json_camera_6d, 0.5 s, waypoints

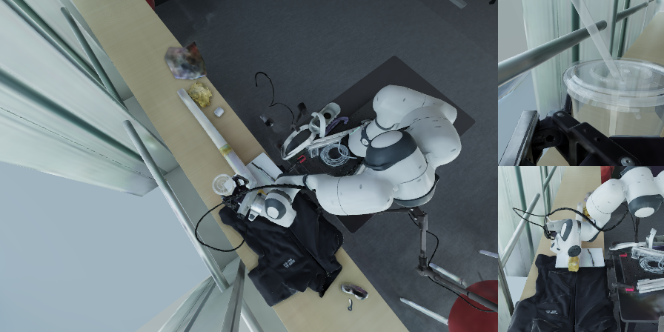R -122 86 908, -88 -39 28, 46 -86 23, 83. Camera 1102, 0 -28 -96
{"arm": {"position": [-0.122, 0.086, 0.908], "rotation": [-0.151, -0.330, -0.932, 0.459, -0.858, 0.230], "gripper": 0.083}}

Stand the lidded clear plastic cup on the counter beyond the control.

{"arm": {"position": [-0.042, 0.167, 0.864], "rotation": [-0.210, -0.292, -0.933, 0.215, -0.945, 0.247], "gripper": 0.083}}
